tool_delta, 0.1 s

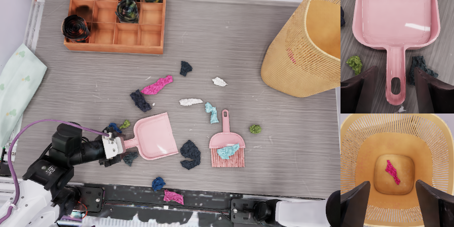R 423 380 267, 24 54 80, 96 0 -28, 66. L -144 704 28, 81 54 22, 27 0 -96, 52. Camera 751, 0 98 18, 100 0 0

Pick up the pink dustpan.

R498497500501499500500 L500500500500500500495
